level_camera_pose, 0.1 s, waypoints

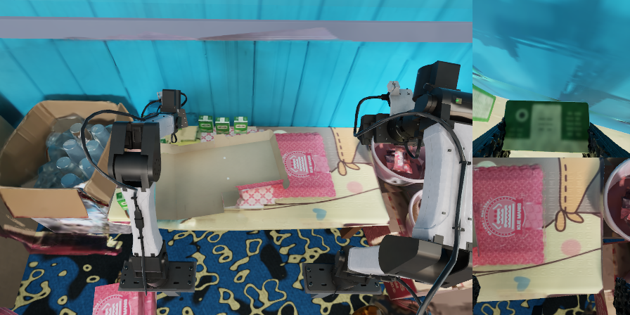R 363 536 421, 2 88 47, 100 0 -3, 94. L -231 792 691, -20 72 67, 96 1 28, 49. Camera 854, 1 83 55, 100 -1 0
R591634355502588547600500497094 L442698423480572567596501528049

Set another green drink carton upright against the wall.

L441687420480572566596501528042
